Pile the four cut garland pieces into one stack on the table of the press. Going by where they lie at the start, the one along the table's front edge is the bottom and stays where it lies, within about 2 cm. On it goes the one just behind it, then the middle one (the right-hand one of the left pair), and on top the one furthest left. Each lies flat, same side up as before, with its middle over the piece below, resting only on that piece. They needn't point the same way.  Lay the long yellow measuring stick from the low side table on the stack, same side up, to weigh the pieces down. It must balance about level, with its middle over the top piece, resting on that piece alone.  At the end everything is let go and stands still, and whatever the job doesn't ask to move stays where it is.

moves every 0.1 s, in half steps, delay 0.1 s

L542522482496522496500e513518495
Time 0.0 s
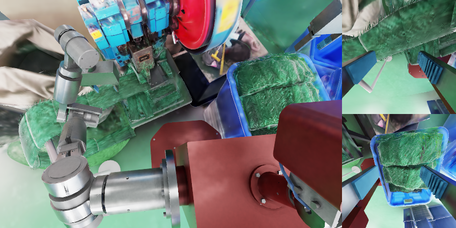C576 R630617341502600499599498510074e666582315 L443664317499600497600502509074e425635282

R496498502 L632568429490572483500e542558482
R498496502 L694588369483606468500e564584466
R498498500 L660562372485586468500e554568467
L569522439493536485500e524528484
L513504487498506498500
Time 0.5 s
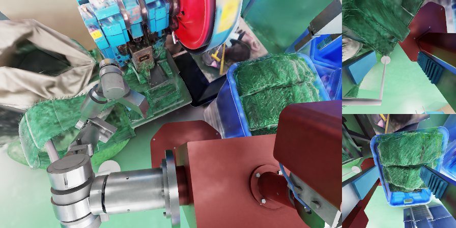C576 R630617341502600499599498510074e666583315 L475678295511598484585482450074e434647277

hold
hold
hold
hold
hold
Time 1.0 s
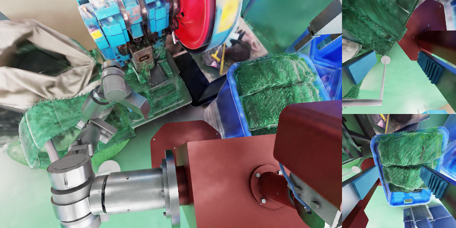C576 R630617341502600499599498510074e666583315 L476678294511598484584482449074e435648277

hold
hold
L511502507502504498500e504500502
L542508524503512492500e517496512
L576518544507522489500e532492523
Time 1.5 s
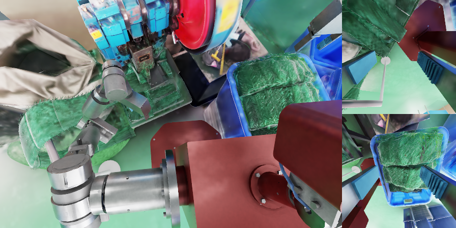C576 R630617341502600499599498510074e666583315 L478678295512598484583481447074e436647278

L600524560513530489500e545488533
L615528572519538490500e556482538
L618532580525544492500e562478539
L610530582528544497500e561474536
L595524574530542501500e555474532
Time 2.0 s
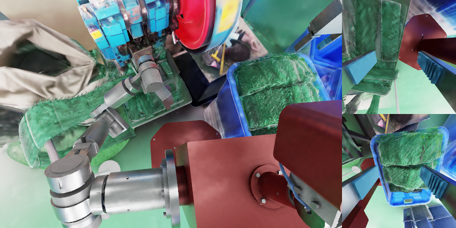C576 R630617341502600499599498510074e666583315 L506686313517598495558486420074e448644286

L572516560526534503500e544478523
L541508536516520504500e527488513
L514504516506508503500e512494505
hold
hold
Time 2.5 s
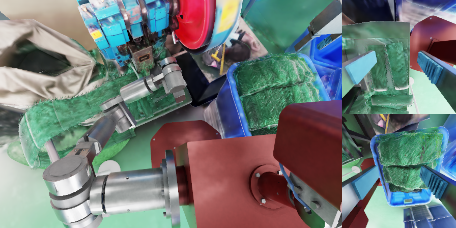C576 R630617341502600499599498510074e666583315 L519689324515599507540500408074e457639290

hold
hold
hold
hold
hold
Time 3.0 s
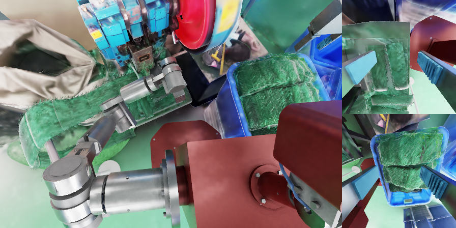C576 R630617341502600499599498510074e666583315 L519689324515599507540500408074e457639290

hold
hold
hold
hold
hold
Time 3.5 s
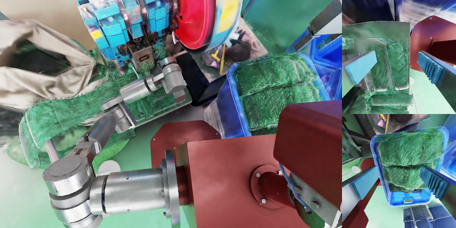C576 R630617341502600499599498510074e666583315 L519689324515599507540500408074e457639290

hold
hold
hold
hold
hold
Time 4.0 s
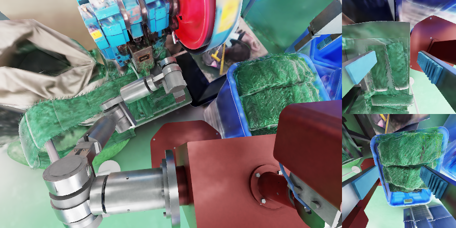C576 R630617341502600499599498510074e666583315 L519689324515599507540500408074e457639290

hold
hold
L500502504504500500500e500504496
L494506518510498503500e505514490
L488510535518496506500e512522483
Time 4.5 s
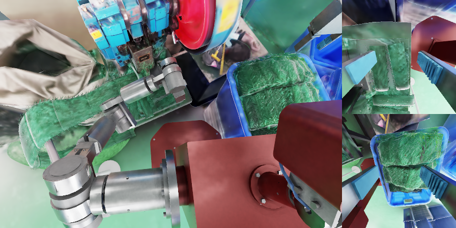C576 R630617341502600499599498510074e666583315 L518689326515598509540503409074e457640290

L483512547523496508500e514528477
L477510550527496511500e517532474
L475508546527494513500e519532472
L476502540523494512500e519528474
L479500530519494510500e514522477
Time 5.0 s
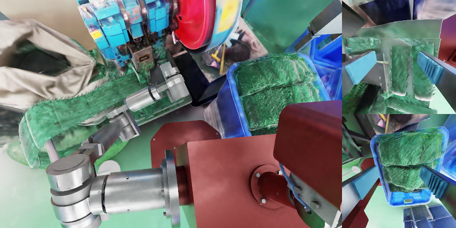C576 R630617341502600499599498510074e666583315 L513691338505595532542527413074e461647284

L486500517512496505500e508514485
L495500506e503506494
hold
hold
hold
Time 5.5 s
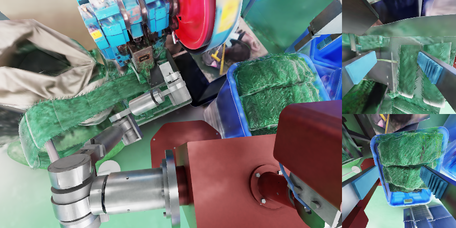C576 R630617341502600499599498510074e666583315 L511691341501592538543534416074e463650281

hold
L500500498500500500486
L502502498500498500486
L502504498500498500494
L502502496e520514484
L502502496500498500500e522514482
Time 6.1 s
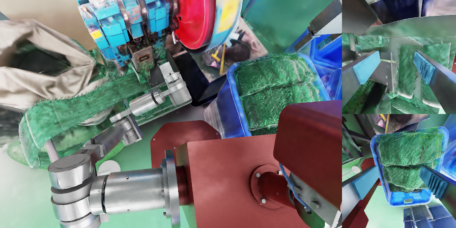C576 R630617341502600499599498510074e666583315 L511692341501592538543534417061e463650281

L502504496
L502504496
L502502496500498500500
L502502498
L502504498500498500500e515508487
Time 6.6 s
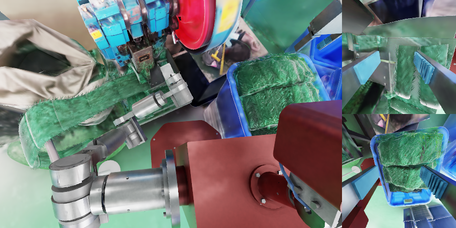C576 R630617341502600499599498510074e666583315 L512692340500592538545534417061e466652278

L502502496e515508487
L502504496
L500504500
L500504500
L500506500
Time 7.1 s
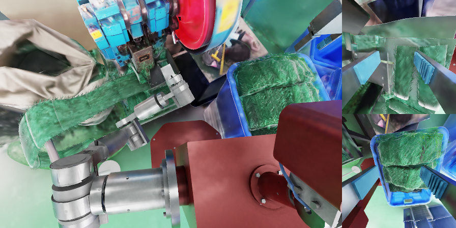C576 R630617341502600499599498510074e666583315 L512693339500592538545534418061e468653277

L500506500
L500504500
L500504500
L500504500e509506491
L500506500e509506491
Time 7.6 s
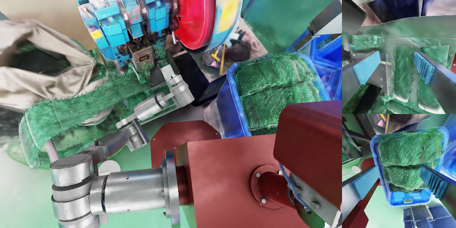C576 R630617341502600499599498510074e666583315 L512694339500592538545534418061e468654276

L500506498
L500504498
L500504500
L500504500
L500504500
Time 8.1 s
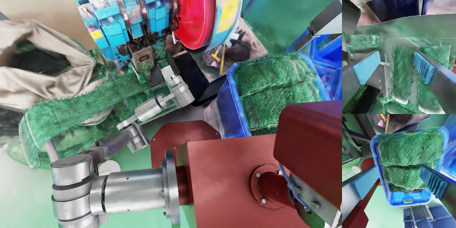C576 R630617341502600499599498510074e666583315 L512695339500592538545534418061e469655275

L500506500
L500506500
L500504500
L500504500
L500504500
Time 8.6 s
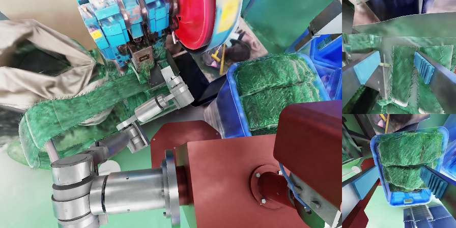C576 R630617341502600499599498510074e666583315 L512697339500592538545534418061e468655274

L500504500
L500506500
L500500500
L500500500
L500500498
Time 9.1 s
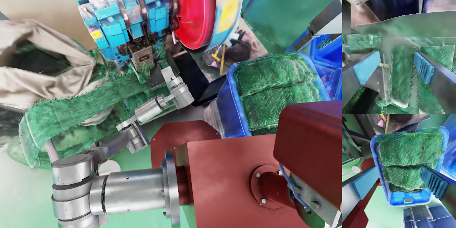C576 R630617341502600499599498510074e666583315 L512697339500592538545534418061e468655274

L500498498
L498498498
hold
hold
hold
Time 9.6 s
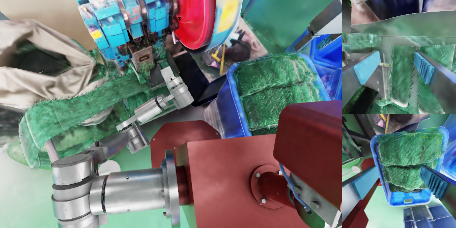C576 R630617341502600499599498510074e666583315 L512697339500592538546534418061e468655274

L502500496500500500495
L505502494500500500495
L505504492498500500492
L505504492496500498494
L505502492
L505502492496500500500
